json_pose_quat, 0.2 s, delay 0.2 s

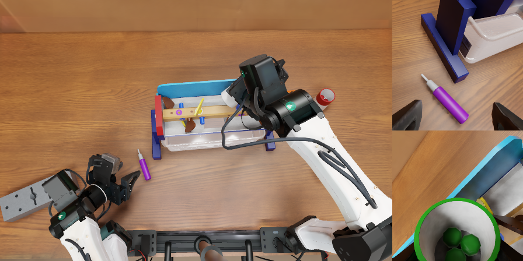R 369 -88 260, 61 14 -78, -51 -69 -52, 51. L 195 227 123, 66 -51 -56, -46 -86 24, 59. Camera 29 40 917, 33 -1 -94, -2 -100 1
{"right": {"position": [0.369, -0.088, 0.260], "rotation": [0.189, -0.877, 0.347, -0.272], "gripper": 0.051}, "left": {"position": [0.195, 0.227, 0.123], "rotation": [0.215, 0.868, -0.161, 0.419], "gripper": 0.059}}

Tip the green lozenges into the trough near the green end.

{"right": {"position": [0.366, -0.088, 0.263], "rotation": [0.196, -0.876, 0.344, -0.275], "gripper": 0.040}, "left": {"rotation": [0.215, 0.868, -0.160, 0.419], "gripper": 0.060}}
